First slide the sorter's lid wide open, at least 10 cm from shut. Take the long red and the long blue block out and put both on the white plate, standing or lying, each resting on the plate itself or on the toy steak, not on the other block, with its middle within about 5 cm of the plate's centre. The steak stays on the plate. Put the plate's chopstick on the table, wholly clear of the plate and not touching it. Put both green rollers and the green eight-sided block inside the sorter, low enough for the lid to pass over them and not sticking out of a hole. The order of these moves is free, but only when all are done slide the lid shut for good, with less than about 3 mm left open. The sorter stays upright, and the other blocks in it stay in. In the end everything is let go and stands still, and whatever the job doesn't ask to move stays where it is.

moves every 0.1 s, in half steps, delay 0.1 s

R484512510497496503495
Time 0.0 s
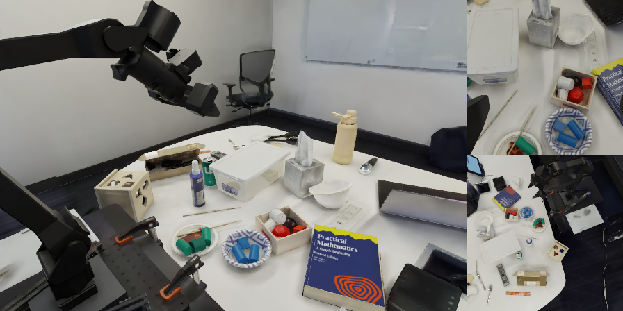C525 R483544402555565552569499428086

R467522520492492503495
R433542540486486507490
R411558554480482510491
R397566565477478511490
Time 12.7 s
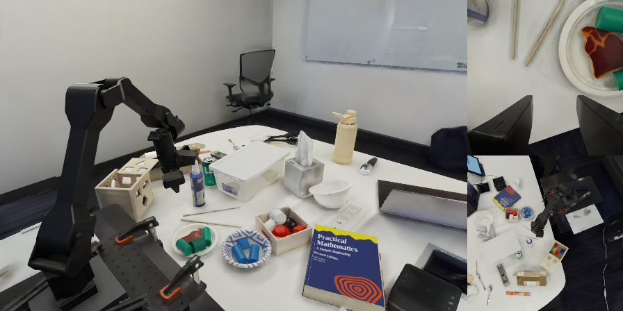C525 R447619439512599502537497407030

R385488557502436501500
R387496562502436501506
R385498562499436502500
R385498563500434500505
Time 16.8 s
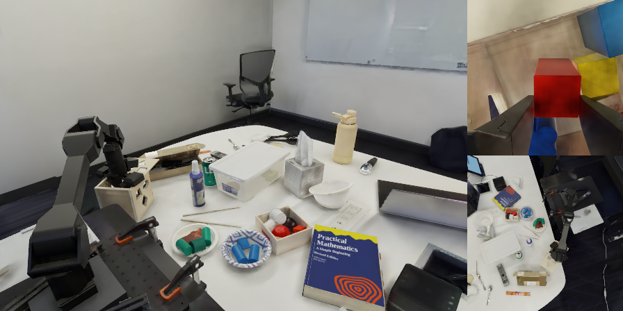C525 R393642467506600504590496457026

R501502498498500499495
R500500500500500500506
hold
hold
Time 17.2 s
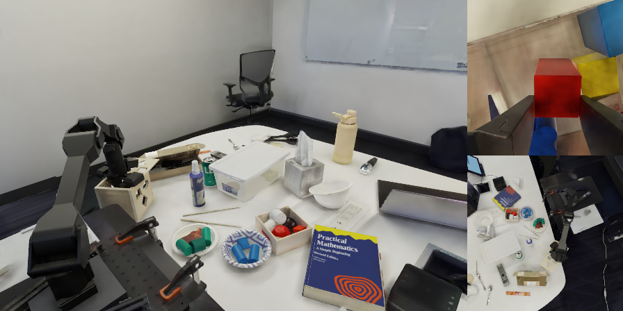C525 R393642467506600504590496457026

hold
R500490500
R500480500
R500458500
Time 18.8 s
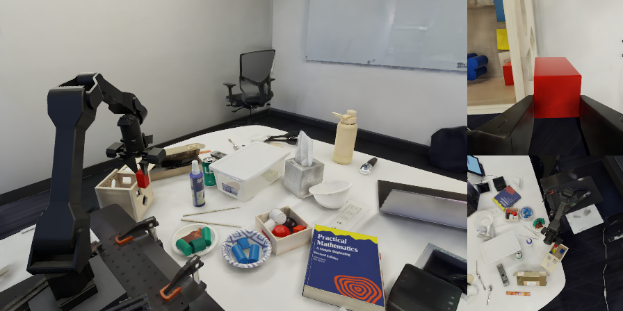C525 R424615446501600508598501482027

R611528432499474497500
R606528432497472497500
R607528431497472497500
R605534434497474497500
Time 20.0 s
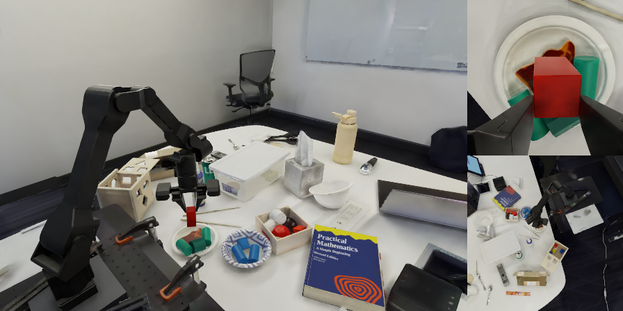C525 R463631424501600504599499514027

R501496503
hold
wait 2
R503522499500502496500
R505546498497504492500
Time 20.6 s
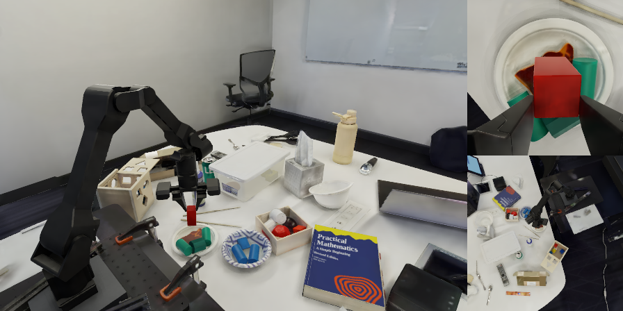C525 R463632424501600505599498514027

R508552497497504492500
R507544499499502493500
R503532499
R500522500
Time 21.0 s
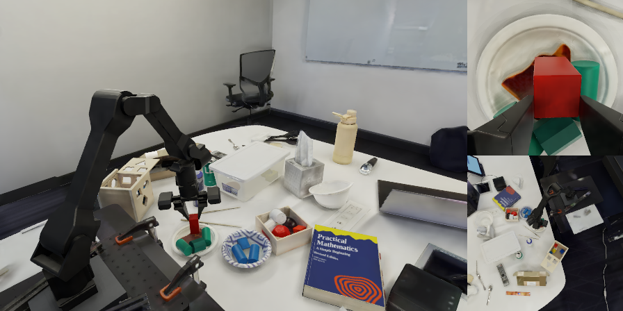C525 R464640424506600504599493512027

R500512500
R500506500
R500500500500500500514
R501500498498502499514
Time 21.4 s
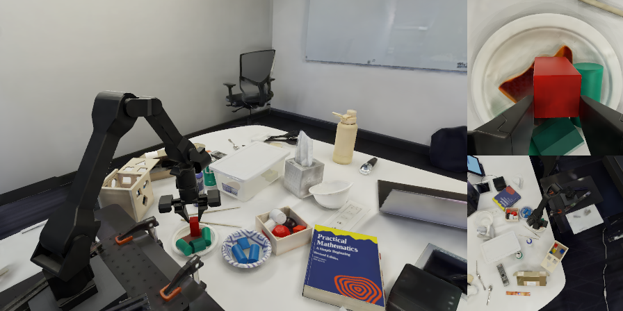C525 R464642424506600504599493513029

R499502497497500501509
hold
hold
hold
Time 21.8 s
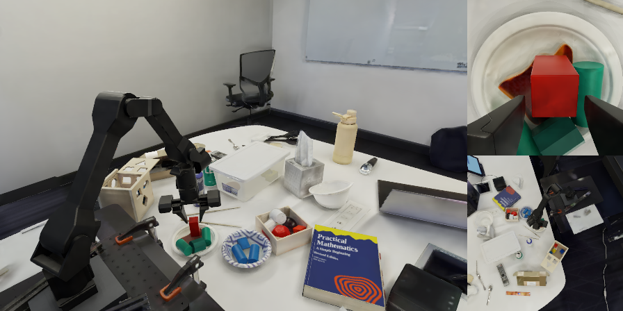C525 R464642424507600503599493512039

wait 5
R487472514502498496500
R473444525503496495500
R445440556506488487511
R425452576508482482511
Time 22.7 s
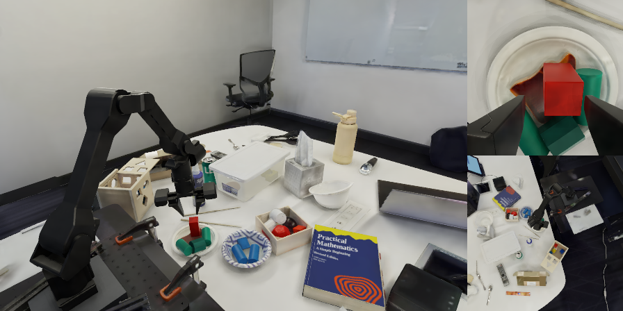C525 R459634429510599505598489516046

R414458586507480479511
R416454587507482481506
R417456585507482481512
R415458584507480479507
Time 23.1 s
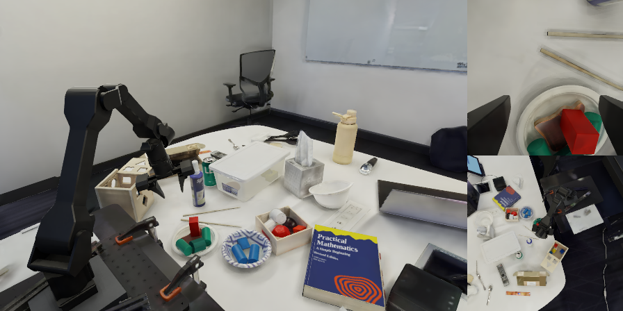C525 R443626445521597512593476527059

R417458583507480479512
R417458583507482479506
R416456582507482481511
R415456584507482481506
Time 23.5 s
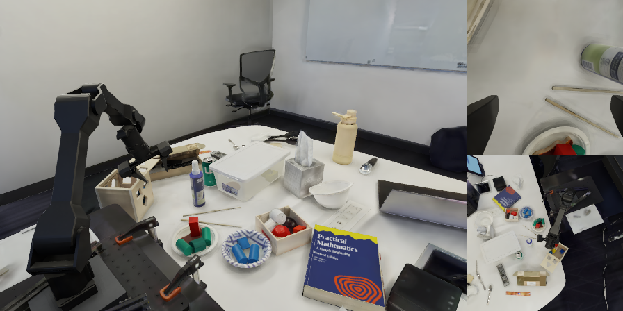C525 R426618462532592521584462538075

R431464567506484483508
R450472552506488487500
R469484534503492493505
R477488525501494494500
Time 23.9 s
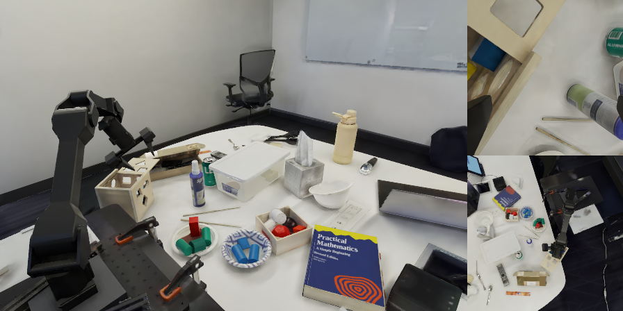C525 R413612474539588528576452544083

R488492512
R497500503
hold
hold
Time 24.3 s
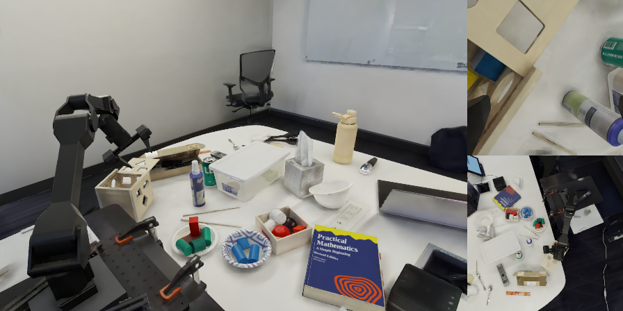C525 R411611477540587529574450546085

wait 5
R509536504
R517574510500504500500
R525596514
R526594516
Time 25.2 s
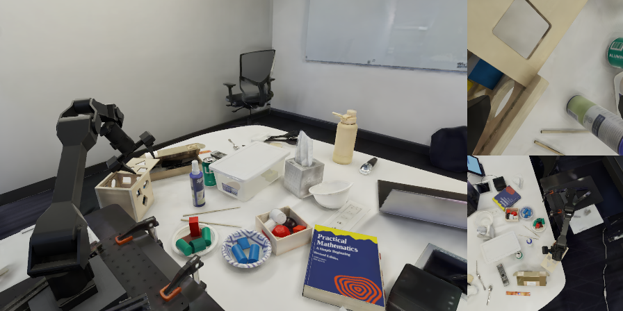C525 R413620478541587528574450545085

R521570516501500498500
R518550513
R513530510
R506520507
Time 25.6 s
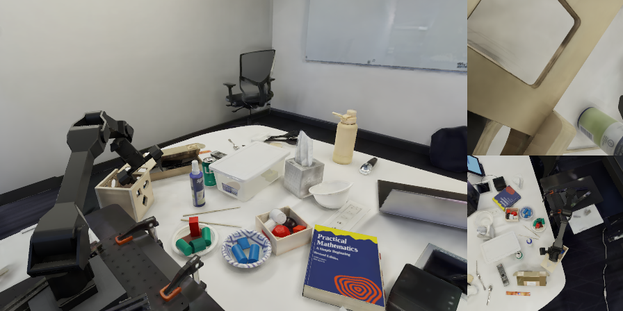C525 R418634480542586528574450545085

R503512503
R500510500
R496508498
R495508497498500504500
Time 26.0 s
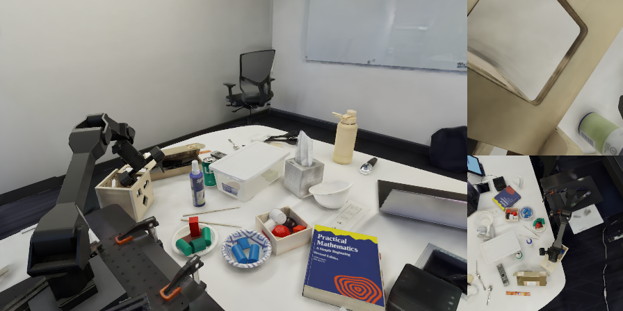C525 R418635481542586529574449544085

R489506499498498508500
R487508500498498510500
R483510499497498512500
R483508499498498510500
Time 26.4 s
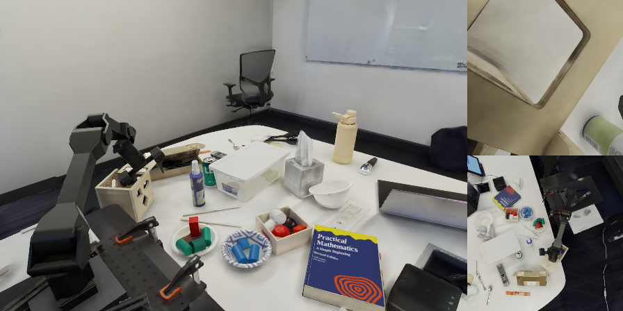C525 R417636481538588529576453545085

R483508499499496511500
R484510497499496511500
R484508497497496512500
R484508497497498512500
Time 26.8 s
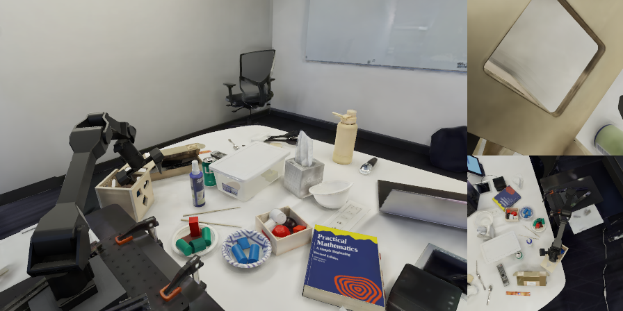C525 R414636481531591529578459546085

R483508499498498510500
R484510497498498510500
R486508498498498508500
R488508497498498508500
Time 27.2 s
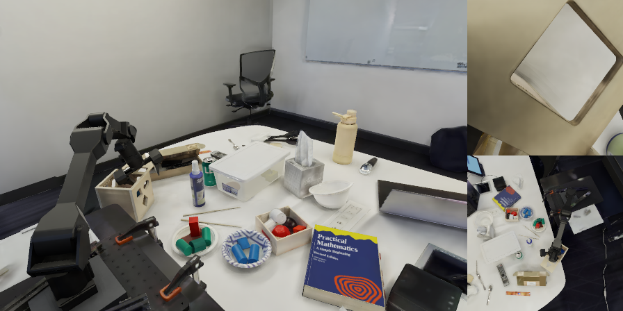C525 R411637481524593529580464548085

R493502497
R495496497
R495478496
R496460494
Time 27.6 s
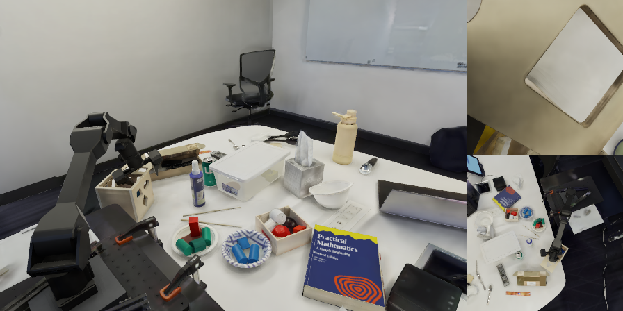C525 R410637481521594528581467549085

R497418497502502501500
R499386497504502500500
R480408482501530516484
R463446465498558532484
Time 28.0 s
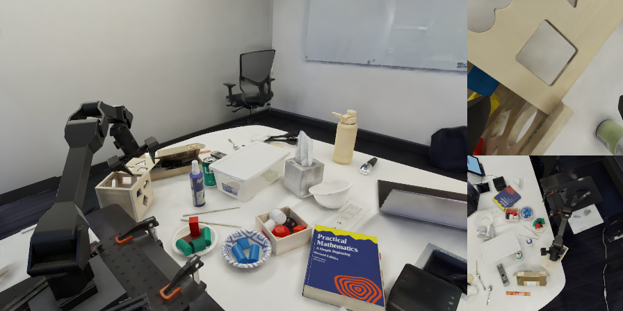C525 R409618480520594529584468543075

R453486454490576541477
R450502455487576542489
R461502466488562534482
R472504476491544524500
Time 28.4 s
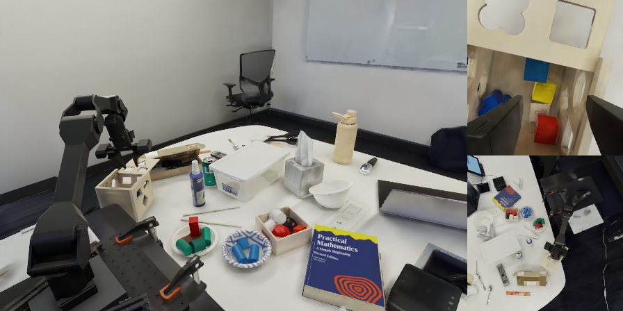C525 R401617472507599516600493500045

R486500487495520511494
R495500496498508504506
hold
hold
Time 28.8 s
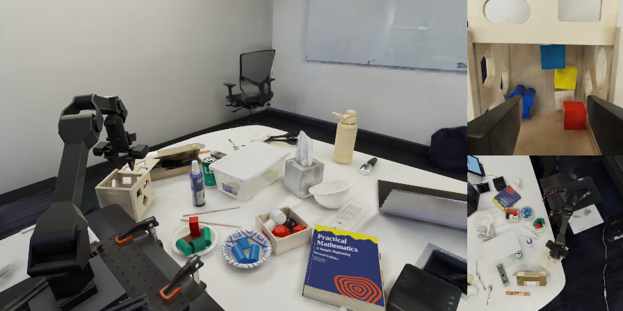C525 R398617469502599512599500486042

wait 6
R502532510500494496500
R505566518499490493500
R505588518499490493500
R503596512499494497500
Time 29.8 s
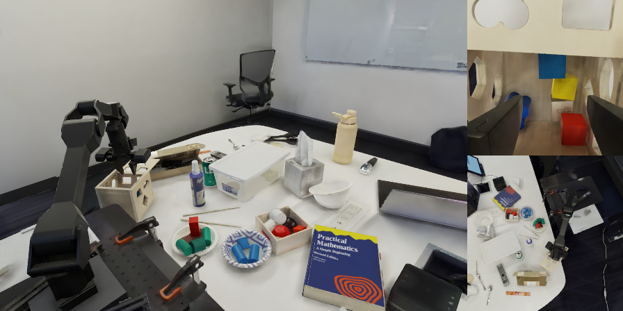C525 R399625471504599512599497490042

R500576509
R500558504
R501538503
R500530504
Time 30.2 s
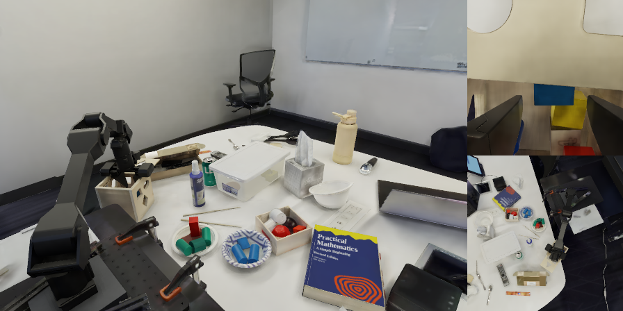C525 R399639472505599512600496492042

R501518503
R499504502
R499504497498500499495
R498504499498500499495
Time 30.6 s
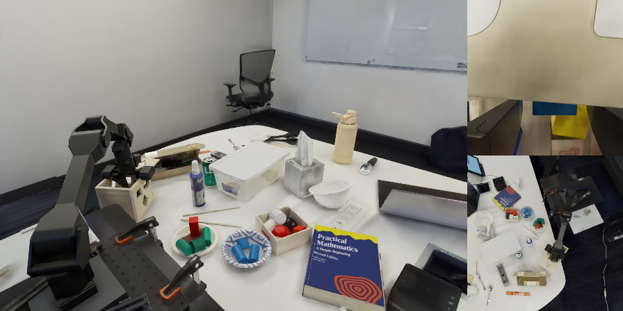C525 R399641473505599512600496492041

R500504500500500500492
R500502500501500498492
R503504499498500499495
R500502500500500500492
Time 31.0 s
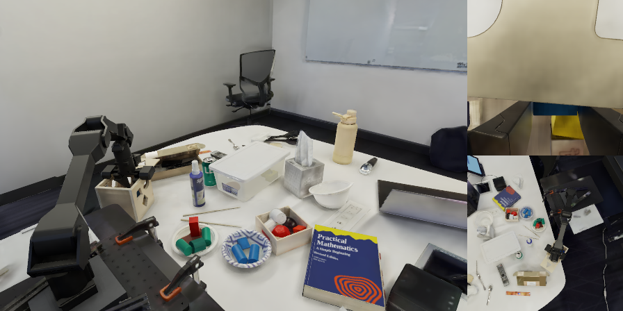C525 R399641473505599512600496492028

R500502500500500500495
R501502498500500500492
R501502498500500500492
R500500500500500500495
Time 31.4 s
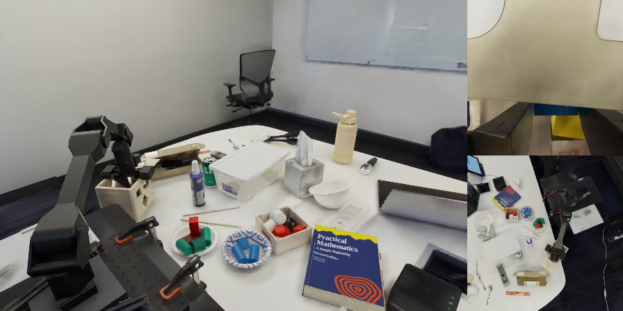C525 R399641473505599512600496493027

R501502498498500499495
R500502500498500499506
hold
hold
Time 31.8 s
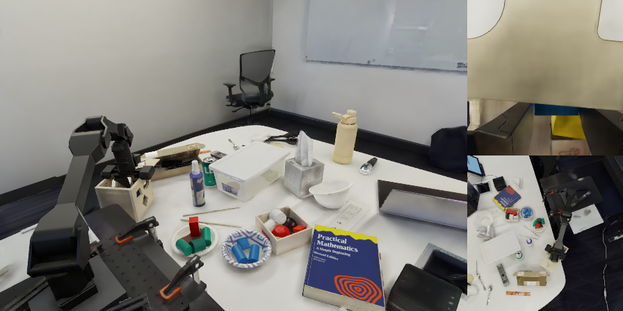C525 R399641473505599512600496493026

hold
hold
R501490498
R501480498
R501462498
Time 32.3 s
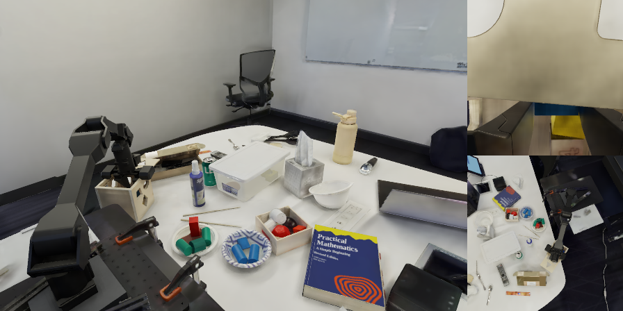C525 R399641472505599510600495492026

R500442500
R497418488504500502500
R495404473
R497384479506498505500
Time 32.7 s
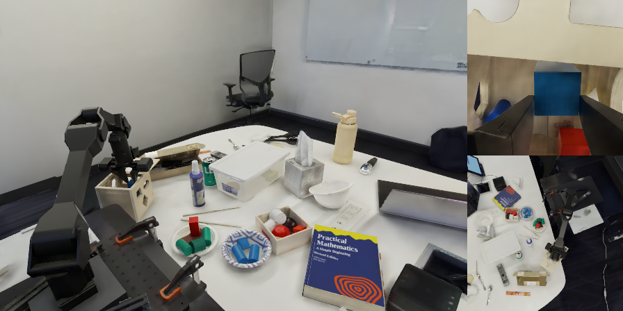C525 R399627470505599511600496492026

R502368492508498506500
R528388473507472503500
R557414449506448501500
R583466426503424499500
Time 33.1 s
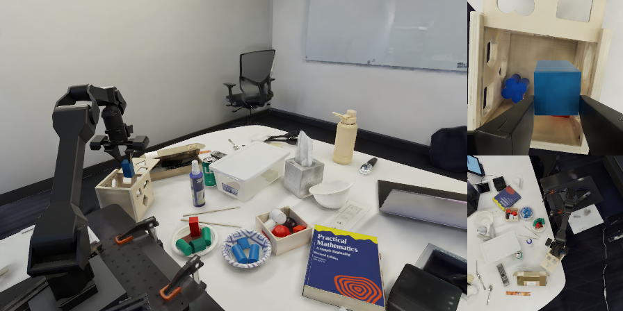C525 R402608465501599515600499504026

R593500418500414496500
R594524416501410494500
R592532417501412494500
R592538417502414496500
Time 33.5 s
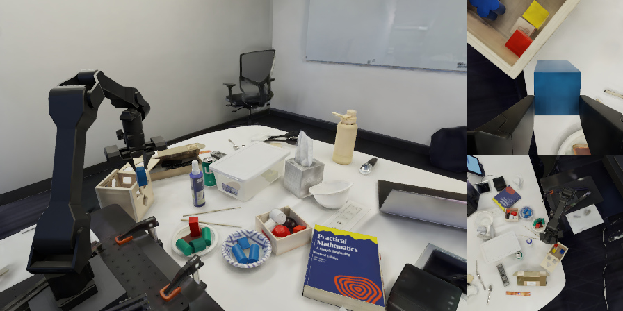C525 R420609449493599512581498559026

R591544419502414496500
R591546419503414495500
R590546420503414495500
R587548426502420496500
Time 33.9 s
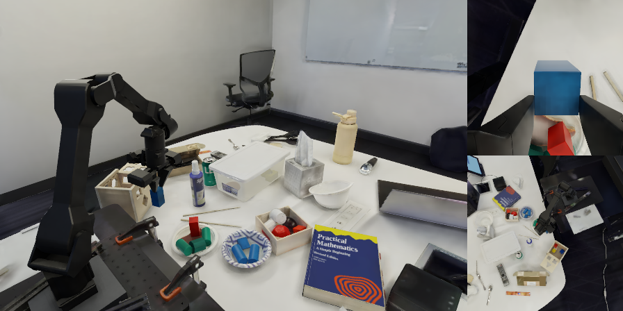C525 R438618432488599506533498594026

R585550431502428496500
R565550460502454496500
R543552483502476496500
R521528499501492498500
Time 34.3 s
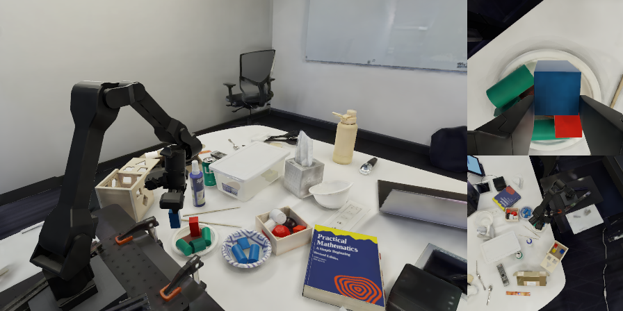C525 R452628421488599501492498600026

R508508502
R503496503
R501496503
R501496503
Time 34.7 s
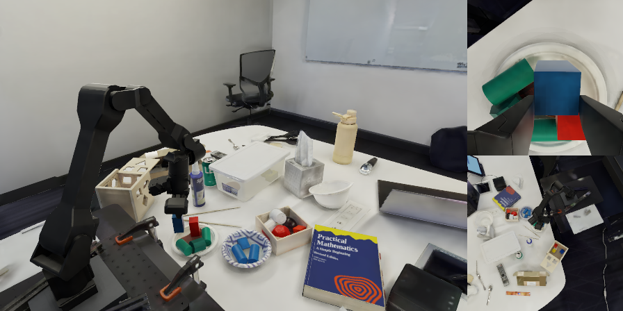C525 R454631420488599501489498599026

R501496503
R501498503
R501498503
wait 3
R508530502
R517558501
R514556502
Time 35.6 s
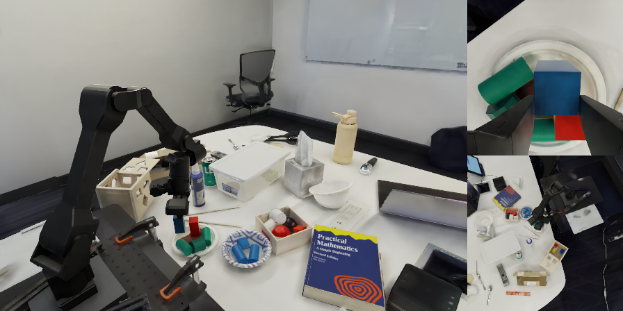C525 R455634421488599501490497599026

R508540502
R504518502
R500506500
R502500501500500500514
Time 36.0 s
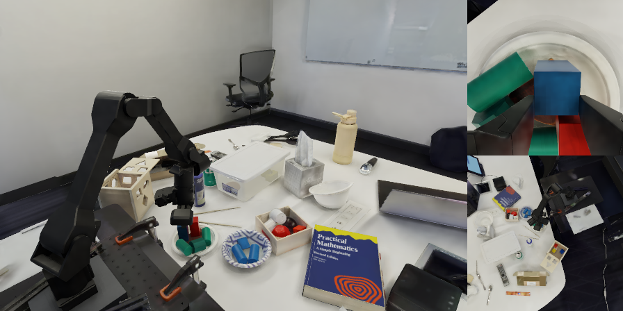C525 R456641421488599501490498599026

R502498501500500500514
R500500500500500500509
hold
hold
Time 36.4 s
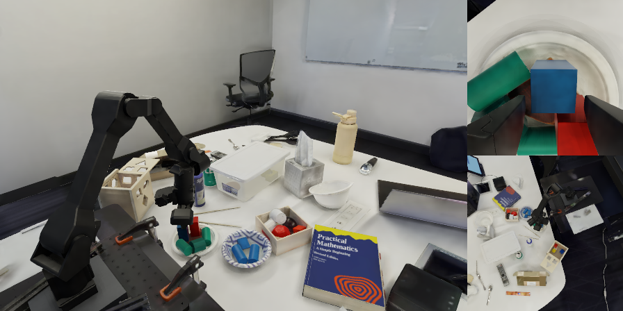C525 R456641421488599501490497599039

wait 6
R500456500500504500500
R501412498500506500500
R506416492500544500500
R509444485497580501500
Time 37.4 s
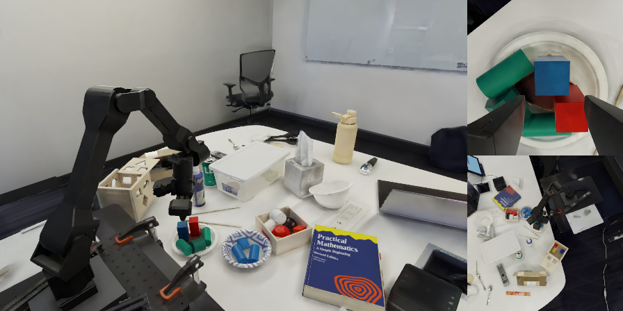C525 R457629420488599502499498600039

R511476481497598501500
R511490481499598502500
R509504480499596502505
R514506484499596502505
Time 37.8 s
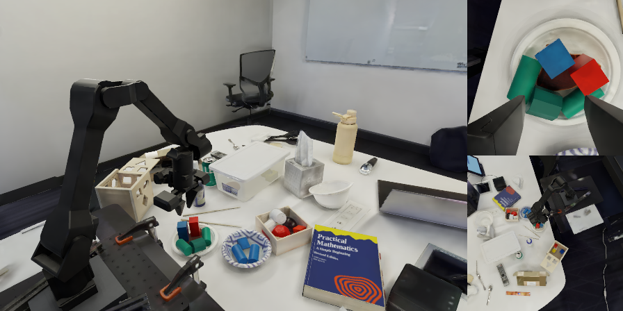C525 R460626417493599508564499577042

R512508484497598501500
R513508482497598501500
R513510482499596502500
R512512484499596502500
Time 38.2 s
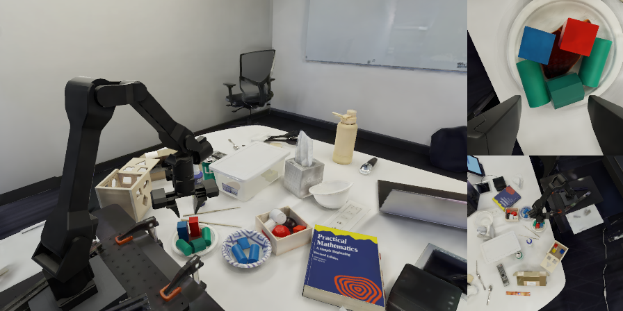C525 R462627413498600509596499528044

R514514484499598502500
R515516483499598502500
R512516484499596502500
R512516484499594502500
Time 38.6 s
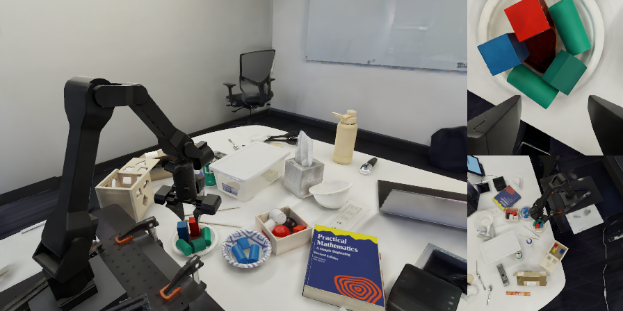C525 R465630410504600507592499462044

R508512488501568503500
R504510491499544502500
R503506495499528502500
R504506495499524502500
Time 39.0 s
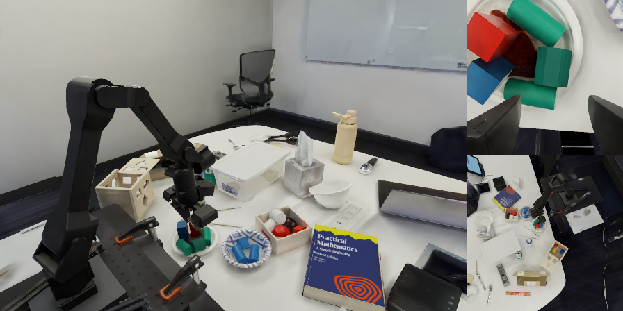C525 R466632407506600504566499425044

R503502497500514500500
hold
hold
hold
